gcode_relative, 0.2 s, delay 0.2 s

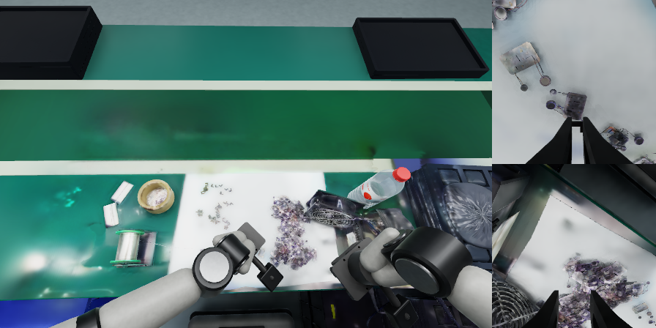R 378 -222 122, 0 0 -100, -55 83 0, 22. L 424 2 31, -1 1 -100, -71 70 1, 8. Camera 377 3 666, 43 -3 -90, -2 -100 2

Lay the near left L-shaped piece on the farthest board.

T1 G91 G1 X0.0 Y0.0 Z0.0 A0.0 B0.0 C0.0 S22.9
T2 G91 G1 X0.0 Y0.5 Z-0.2 A0.0 B0.0 C0.0 S1.8
